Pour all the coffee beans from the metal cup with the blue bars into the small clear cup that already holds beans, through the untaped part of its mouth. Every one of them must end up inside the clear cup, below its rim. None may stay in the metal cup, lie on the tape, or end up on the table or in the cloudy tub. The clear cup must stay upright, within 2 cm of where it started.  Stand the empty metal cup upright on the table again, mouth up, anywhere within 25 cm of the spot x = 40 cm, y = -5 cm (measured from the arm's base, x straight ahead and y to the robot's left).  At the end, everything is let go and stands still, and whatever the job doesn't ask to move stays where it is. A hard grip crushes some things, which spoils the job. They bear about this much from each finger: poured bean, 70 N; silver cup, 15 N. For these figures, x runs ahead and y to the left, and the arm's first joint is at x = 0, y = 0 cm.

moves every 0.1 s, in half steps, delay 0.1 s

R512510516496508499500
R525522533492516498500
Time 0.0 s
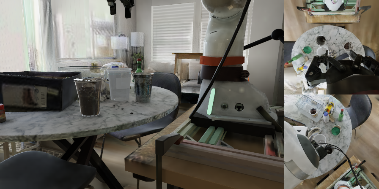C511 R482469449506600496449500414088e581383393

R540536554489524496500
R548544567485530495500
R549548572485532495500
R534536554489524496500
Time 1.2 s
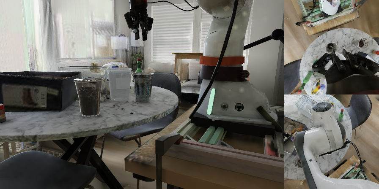C511 R501487470508597477422492438034e571380402

R535562563482538497500
R530560557482534497500
R527566550482536497500
R523566542483536495500
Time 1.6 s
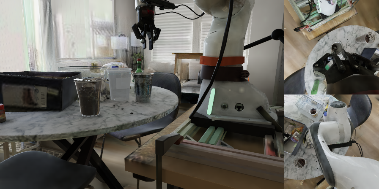C511 R508496477505594467413489453031e564379409

R518562537485534495500
R511556524489528496500
R504548516492520498500
R500538508494516498500
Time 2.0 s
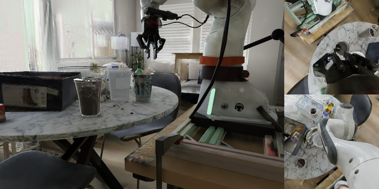C511 R512505481502592460407488466031e557380417

R498530506496512499500
R498524506498512499500
R498520506498510501500
R499520504498510501500
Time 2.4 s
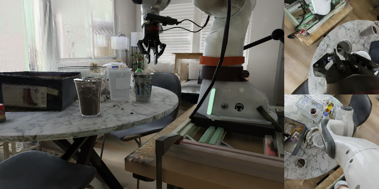C511 R512510481502591458405488470031e554380421

R499520502498510501500
R501520502499510502500
R501516502499508502500
R499510502499508502500
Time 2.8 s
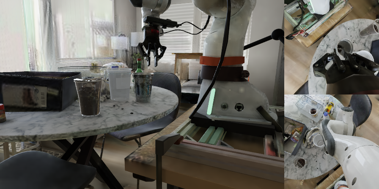C511 R513513481501590457405488473031e553381422

R499504502499506502500
hold
R499500504
R499500504
hold
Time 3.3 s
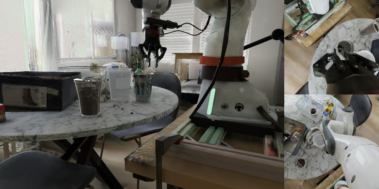C511 R513514481501590456404488474031e552381423

hold
hold
hold
hold
